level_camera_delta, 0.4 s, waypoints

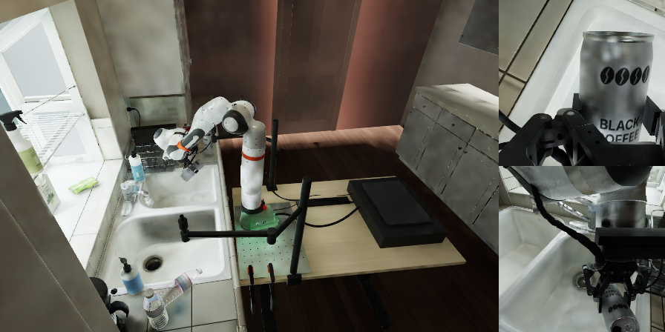R -336 1043 1397, 41 87 26, 56 -2 -83, 57. Camera 1090, 0 59 81, 100 0 0

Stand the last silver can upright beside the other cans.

R509434559541465476499
